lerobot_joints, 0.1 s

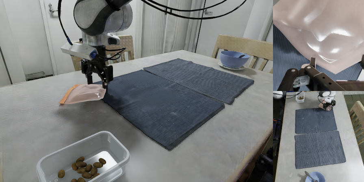R joints 17 68 -1 -55 1 124 89, 745 233 7, -1 3 -100, 96 28 0, 81. Camera 186 514 314, 67 -59 -46, -64 -77 5
{"j1.pos": 17.2, "j2.pos": 68.5, "j3.pos": -0.6, "j4.pos": -54.7, "j5.pos": 0.7, "j6.pos": 123.5, "j7.pos": 89.1, "grip.pos": 91}

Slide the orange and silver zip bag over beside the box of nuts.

{"j1.pos": 21.3, "j2.pos": 68.1, "j3.pos": -1.4, "j4.pos": -55.1, "j5.pos": -0.1, "j6.pos": 123.1, "j7.pos": 93.8, "grip.pos": 90}
